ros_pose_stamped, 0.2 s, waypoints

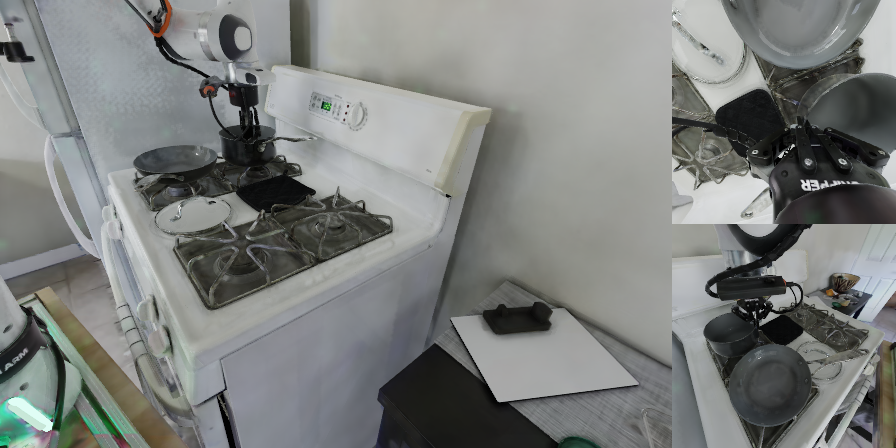R 624 239 134, 0 -1 -100, 61 79 -1, 6. Camera 52 -494 445, 69 50 -53, 61 -79 4
pose: {position: {x: 0.6236, y: 0.2389, z: 0.1345}, orientation: {x: -0.320, y: -0.947, z: 0.003, w: 0.001}}
gripper: {position: 0.0057}

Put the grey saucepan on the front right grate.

pose: {position: {x: 0.6234, y: 0.2403, z: 0.1323}, orientation: {x: -0.320, y: -0.947, z: 0.002, w: 0.002}}
gripper: {position: 0.0002}
